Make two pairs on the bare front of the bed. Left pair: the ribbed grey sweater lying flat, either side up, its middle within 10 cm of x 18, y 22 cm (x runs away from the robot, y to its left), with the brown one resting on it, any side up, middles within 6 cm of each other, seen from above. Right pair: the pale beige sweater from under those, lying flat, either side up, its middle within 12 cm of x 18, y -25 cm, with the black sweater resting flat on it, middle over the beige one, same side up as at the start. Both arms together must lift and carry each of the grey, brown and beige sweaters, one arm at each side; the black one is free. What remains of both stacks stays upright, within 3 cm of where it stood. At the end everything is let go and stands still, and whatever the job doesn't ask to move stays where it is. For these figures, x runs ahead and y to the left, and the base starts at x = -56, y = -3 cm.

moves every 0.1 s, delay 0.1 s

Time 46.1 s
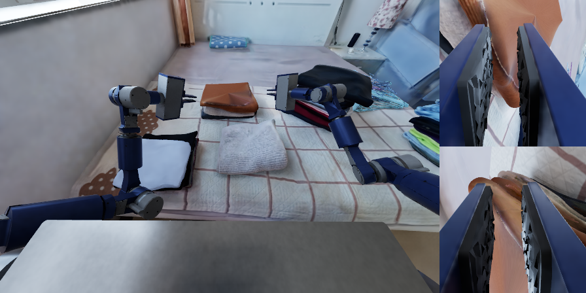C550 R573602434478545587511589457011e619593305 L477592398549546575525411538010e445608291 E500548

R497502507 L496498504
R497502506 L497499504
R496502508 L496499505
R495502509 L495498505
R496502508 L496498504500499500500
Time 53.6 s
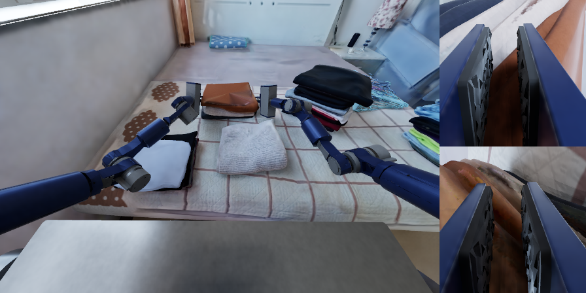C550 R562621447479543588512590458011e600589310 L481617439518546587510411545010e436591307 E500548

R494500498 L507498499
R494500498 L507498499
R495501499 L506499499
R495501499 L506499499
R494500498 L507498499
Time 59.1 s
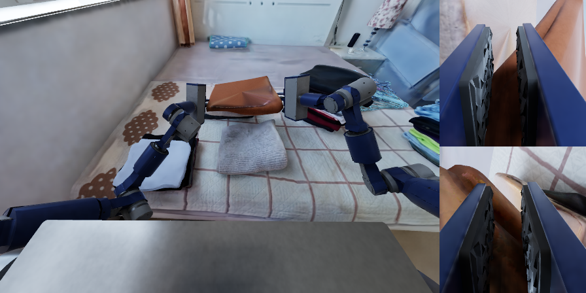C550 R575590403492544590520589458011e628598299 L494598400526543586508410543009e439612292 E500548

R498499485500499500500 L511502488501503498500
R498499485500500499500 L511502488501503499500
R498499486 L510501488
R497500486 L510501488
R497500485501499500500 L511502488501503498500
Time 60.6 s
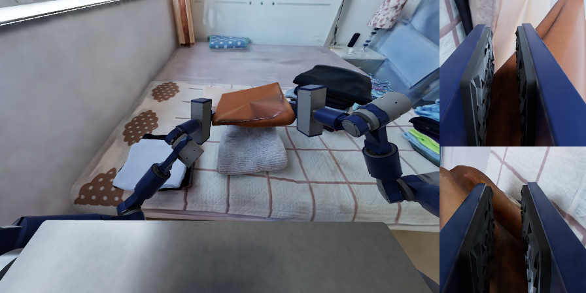C550 R582589383500542591523588459011e636599293 L501604384531541586507409541009e440621281 E500548

R497500486500499500500 L511501489501503498500
R498500485 L511501488501503498500e507506487
R498500486500499500500 L511501488501503499500e508506486
R498500486501499499500 L511501488501503499500
R498500486 L511500488502502499500
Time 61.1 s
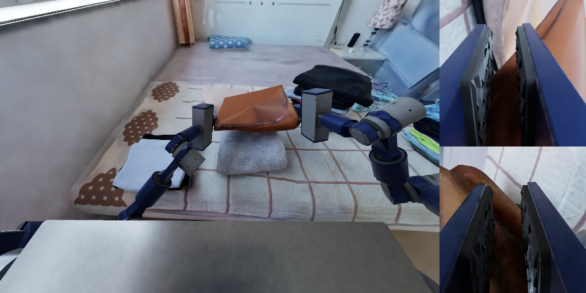C550 R584588375502541591525588460011e638598292 L504606378534540585507409540009e441624275 E500548

R498501486500499500500 L511500487501502498500
R497501488 L510501489501503499500
R497501488500499500500 L510501490501503499500e508505485
R498501486500500500500 L511501488501503499500e510505482
R498501485500500500500 L511501487501503498500
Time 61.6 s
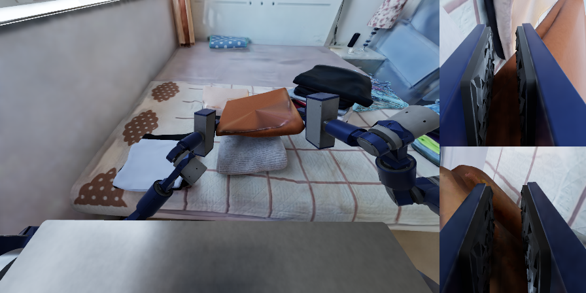C550 R586588369504541591526588460011e640598291 L506608373535539585507408539009e443626270 E500548

R498501486500499499500e507493500 L511501488501503498500
R498501486e509491500 L511501488501503498500
R498501486501499499500 L511501487502503499500e508504482
R498501486 L511501487502502499500e510504480
R497501491 L509500491
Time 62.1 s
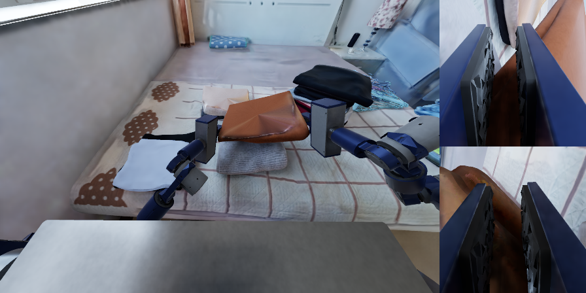C550 R588588362507540592527588460011e642596291 L509609368537537585506408538009e445629263 E500548

R495505491 L507502492
R495508489e505495499 L507504489
R495509488e506493499 L507506488e506504479
R495509488500499500500 L506506488e507503476
R495509488 L506506488500503498500
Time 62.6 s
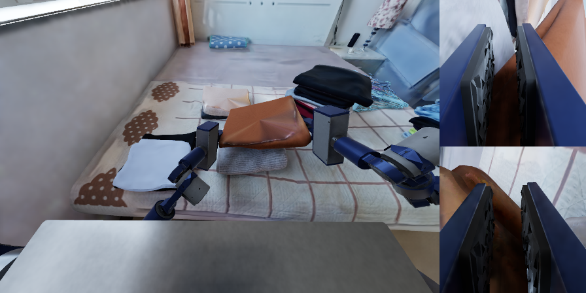C550 R588591356508539592527588460011e645593289 L510613362537537585506408538009e446631254 E500548

R494509488e511480502 L507506488500503498500
R495508488 L507506488e504502480
R495505492 L506503491e508500481
R494507495 L506505493
R494511495 L506508494
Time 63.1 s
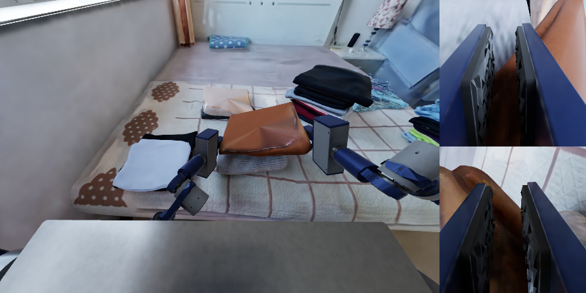C550 R589595351508539592527587460011e649587289 L510617358539537584505408538009e447632246 E500548

R494513494 L505510493
R493511495 L505508494e503500483
R500505497 L500502497e505499485
R506502498 L494498499
R505501498 L496497499
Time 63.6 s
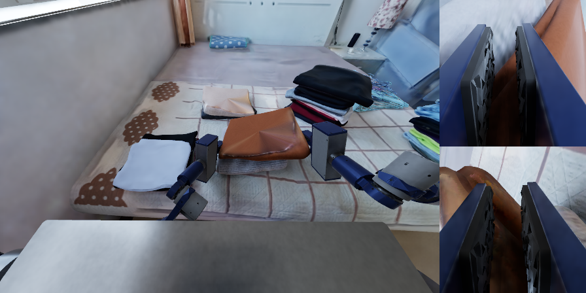C550 R589599350506539592527588461011e652584287 L510621356540536584506407538009e447633240 E500548

R507500498 L495498500
R511500499 L491498501e502500494
R509500499 L493499501e505499492
R505499499499500501500 L496495500499499501500
R503499500 L498491499
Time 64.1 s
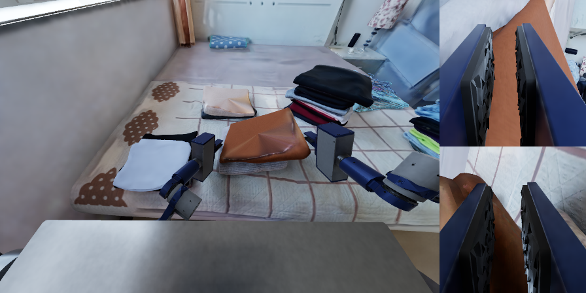C550 R591599348503540591527588460011e659576283 L508619356542535584506407537009e447632239 E500548

R504499500499500502500 L498490500499500501500
R503499500498501503500 L498491500
R503499500 L499492500499500501500
R502499500499500502500 L498494500e514493500
L499495501499500500500e513494497
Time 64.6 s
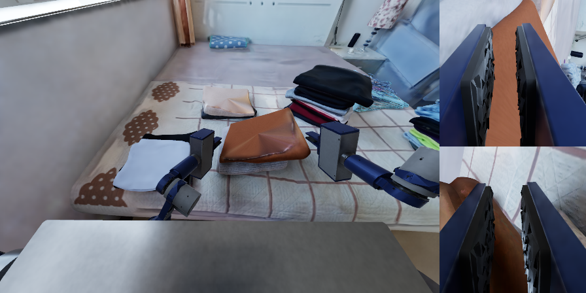C550 R593599348502543590524588458011e662572281 L507614355541538583508408538009e450631242 E500548

R502500500 L499496500
R502500500500500501500 L499495500499500501500
R502500500499500502500 L499495500
R501500500 L499495500
R501499500 L499496500499500501500e508495500
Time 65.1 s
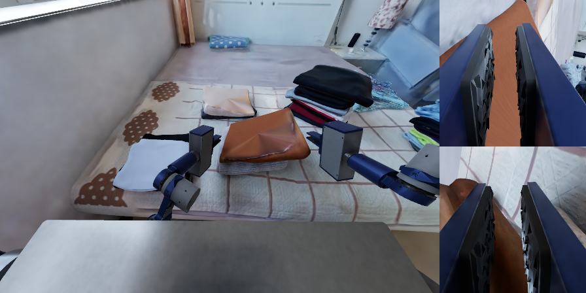C550 R593599348501544590522588457011e664570278 L506612355541540582509409540009e455629242 E500548

R501500500500500501500 L499496500e509495501
R502500500499500502500 L500496500
R502500500 L499497500
R502499501 L499496500499500501500
R501500500500501501500 L499496500
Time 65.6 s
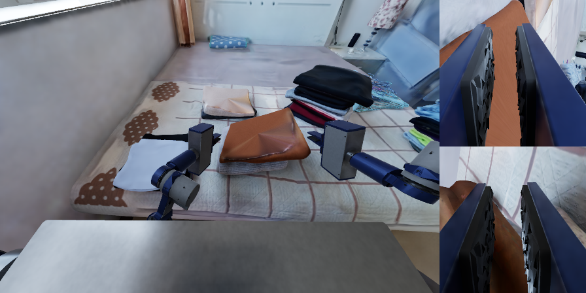C550 R594598348500545589520588456011e665568276 L506609355540541582510409541009e457627243 E500548

R501500500499501502500 L499495500
R502500500 L499496500
L500496500499500501500
L500498500
hold
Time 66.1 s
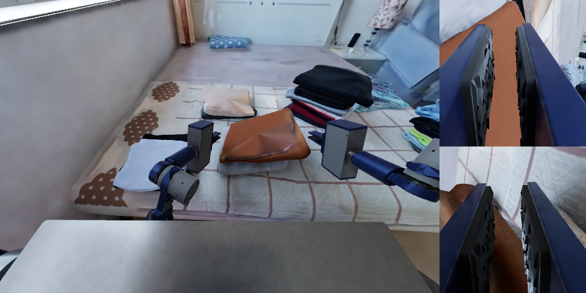C550 R595598348500546589519587455011e666567275 L505607355540542581511410542009e459625246 E500548

hold
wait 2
R500488514498497501500 L491489510500507500500
R500477528496495502500 L482478520500513501500
R503472533496496503500 L479472523501514500500
R501473532496496502500 L479472523501514500500
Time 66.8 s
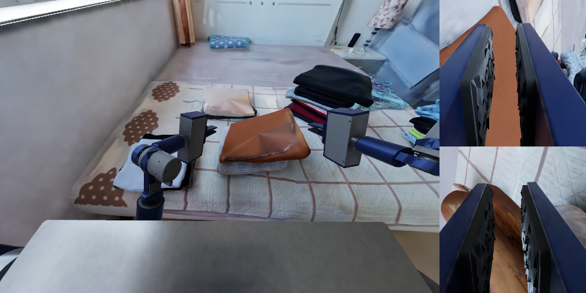C550 R595591358494550586519585452011e668561274 L499600362551543574519410539009e459621259 E500548

R501473532496495502500 L479472523500514501500
R500473532496495503500 L480471523501515501500
R500485518498498502500 L488483513501508500500
R499497504 L497493503
hold
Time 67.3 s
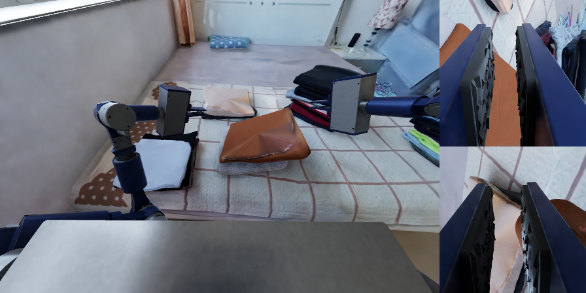C550 R595580370488553584520584449011e667557275 L491590370563543564527410534009e455613279 E500548

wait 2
R500499502e499501502
R499494509501500500500e497502505
R497488519503499501500e494503510
R496483528504499501500e491506514
R496479536504499501500e488507519
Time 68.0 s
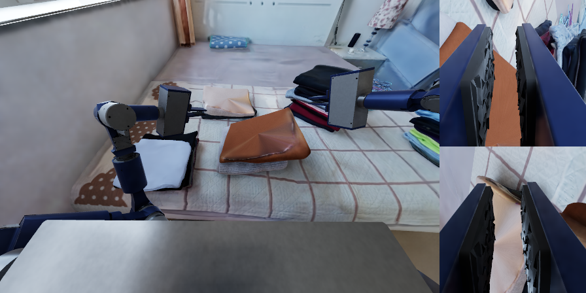C550 R595576377487551585520585452011e664559280 L491590370563543564527410534009e455613279 E500548

R495476541504498502500e485508522
R496475546505499503500e482510524
R498477550505500503500e478511526
R498481551504499503500e474512527
R498486552503500503500e471512528
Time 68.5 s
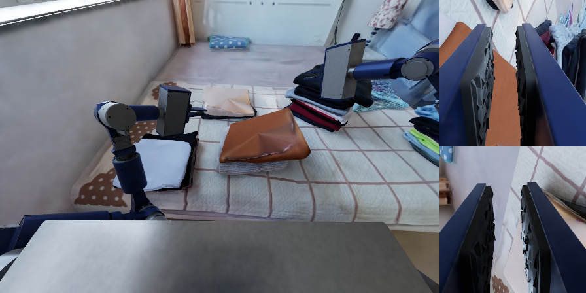C550 R593563403483543589518590460011e653564292 L491590370563543564527410534009e455613279 E500548

R498494551e468512527
R498502549500500502500e466512526
R496512546499499503500e464512523
R492524543497499502500e463512521
R488535538495499501500e461511519
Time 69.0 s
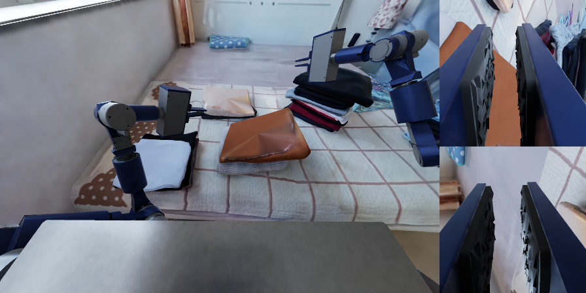C550 R592566429481543589515590460011e635570305 L491590370563543564527410534009e455613279 E500548

R483543531494498501500e461510517
R478551525493497500500e462509514
R474556518492496500500e463507511
R470557510491495500500e464506509
R467556504492495499500e467505507
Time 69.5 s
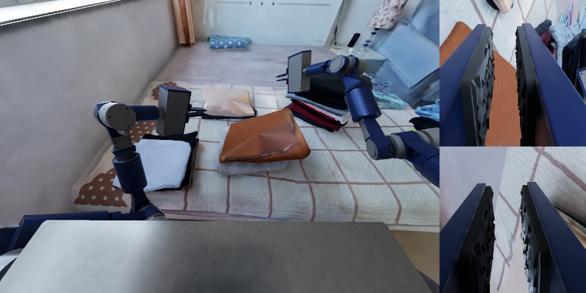C550 R581593442476555580519584449011e616574312 L491590370563543564527410534009e455613279 E500548

R466552499492495499500e471504504
R469546495493495499500e475503503
R473537494495495500500e481503502
R480527494496496500500e486502501
R488515496497498500500e491501501
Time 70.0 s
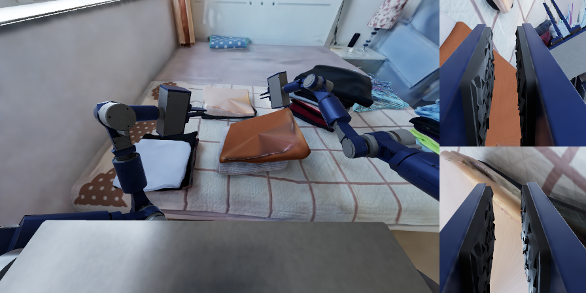C550 R567615440471563572525577442011e604576314 L491590370563543564527410534009e455613279 E500548

R495506499e496500500
hold
hold
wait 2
L501500502e500500501
L504501509500498500500e498499504
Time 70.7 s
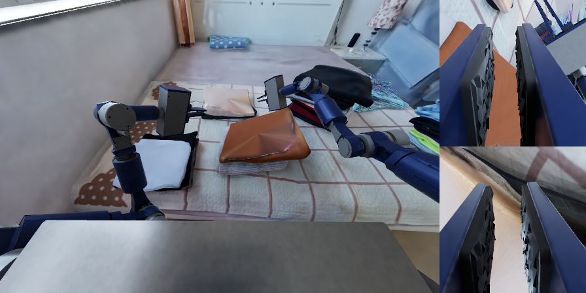C550 R565618439470565570525576440011e602576315 L491590370563543564527410534009e455613280 E500548

L507502519499497501500e495498508
L509504527499496502500e492496513
L511505534500495502500e489495515
L510508541499494502500e487493518
L508510545499492502500e486491520
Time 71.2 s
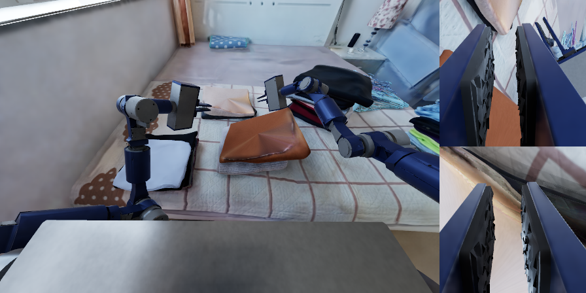C550 R565618439470565570525576441011e602576315 L496593384558546567526411539009e451611285 E500548

L505513548500491503500e484490521
L501515551501491503500e483488522
L495516552502491502500e483486522
L488516551502491501500e482485521
L483517549501491501500e482483521
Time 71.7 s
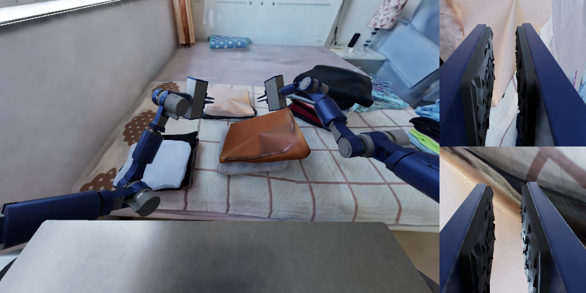C550 R565618439470565570525576441011e602576315 L497601411544548576521412543009e442605296 E500548

L478516546502491501500e483482519
L474514542502492501500e484483517
L472512537502493501500e486483515
L473509531502493500500e488486512
L476508524501495500500e490488509
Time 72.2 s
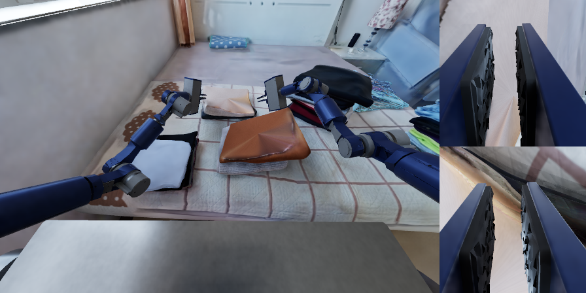C550 R565618439470565570525576441011e602576314 L484610433531546583515411544009e434596305 E500548

L481506517501497500500e492491507
L489502509e495496504
L496500503e498499501
hold
hold
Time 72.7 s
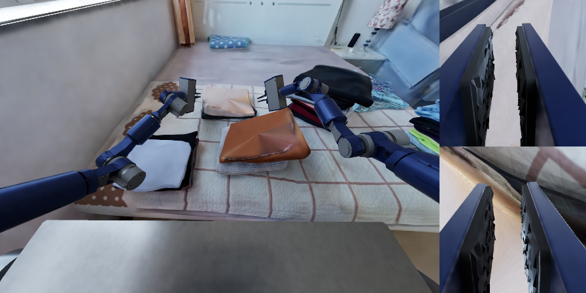C550 R565618439470565570525576441011e602576314 L477612440527545585513411543009e431592308 E500548

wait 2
R500506500 L500506500
R500512500 L501511500
R499514500 L501512500
R498514499 L501513500
R498514499 L501513500
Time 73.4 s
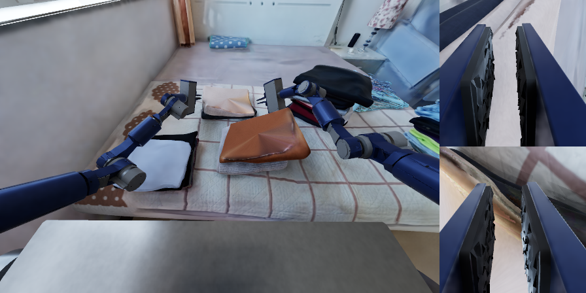C550 R565622440470564570525576441011e601577314 L478615440527545585514411543009e431593307 E500548

R499513500 L501511500
R497510500 L503510500500499500500
R495509500 L505508500
R495509500 L505508500
R496508500 L504507500
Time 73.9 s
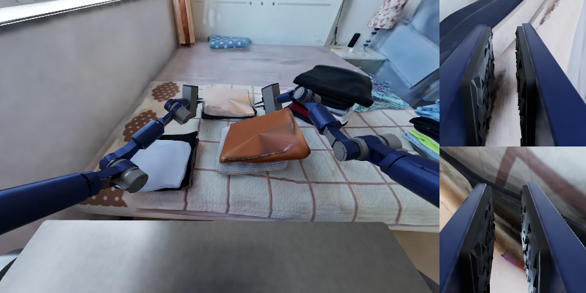C550 R563628440470564570525577441011e600579314 L479620440527545585513411543009e433594306 E500548

R497506499 L504505500
R496502499 L505502500
R494501500 L506500500
R494500500 L506500501
R495500499 L505500501
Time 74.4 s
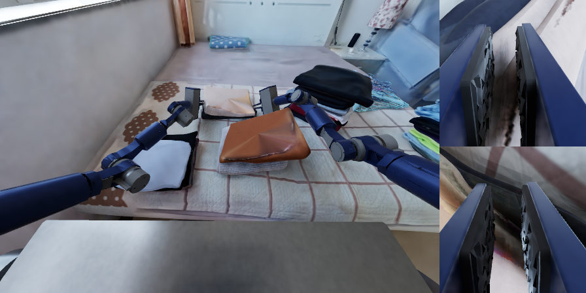C550 R561630439470565570525576440011e598579314 L482623440526545585513411543009e435593306 E500548

R496501500 L504499500
R495500500 L505499500
R496500499 L504500500
R496500499 L505500500
R494500499 L506500500
